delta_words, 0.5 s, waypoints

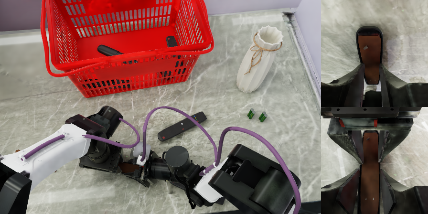R -95 852 224, -94 26 20, 20 0 98, 35. L -130 851 232, 0 100 0, 20 0 98, 28. Camera 870, 0 90 44, 100 0 0

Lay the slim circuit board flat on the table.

R right 0 tipaway 0 open 31 L left 1 near 2 tipaway 0 close 5
